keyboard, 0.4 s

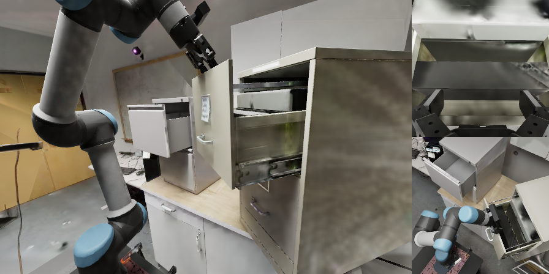R 23 -72 547, 55 81 17, 30 0 -96, 85. Camera 669, -1 23 97, 100 6 0

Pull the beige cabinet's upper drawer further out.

> a21 s7
